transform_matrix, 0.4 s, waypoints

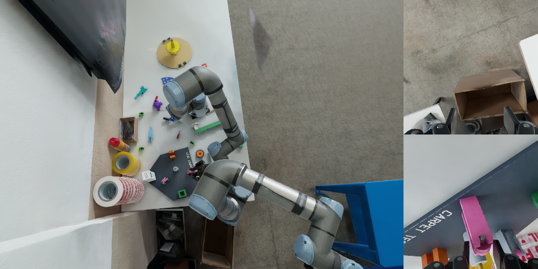R 224 99 78, 67 -29 -68, 60 76 27, 31. L -92 643 390, 1 0 -100, 64 77 0, 58. Camera 219 244 1429, -11 -24 -96, -91 42 0
right matrix: -0.433 0.598 0.675 0.224 0.587 0.755 -0.292 0.099 -0.684 0.269 -0.678 0.078; gripper: 0.031
left matrix: -0.766 0.643 0.006 -0.092 0.643 0.766 -0.005 0.643 -0.008 0.000 -1.000 0.390; gripper: 0.058

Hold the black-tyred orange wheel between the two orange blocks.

right matrix: -0.435 0.598 0.673 0.191 0.588 0.755 -0.290 0.115 -0.682 0.270 -0.680 0.111
left matrix: -0.765 0.643 0.006 -0.091 0.643 0.766 -0.003 0.643 -0.007 0.001 -1.000 0.389
